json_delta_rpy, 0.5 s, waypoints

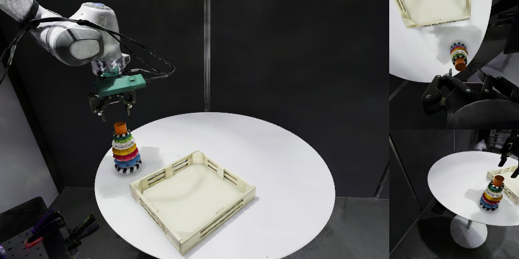R 480 198 229, 5 20 -98, -98 19 -1, 79. Camera 191 -506 568, 60 64 -49, 72 -69 -2

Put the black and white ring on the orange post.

{"arm": {"position": {"x": -19.9, "y": -11.0, "z": 32.6}, "rotation": {"roll": -0.5, "pitch": -0.7, "yaw": 0.7}, "grip": 1.00}}
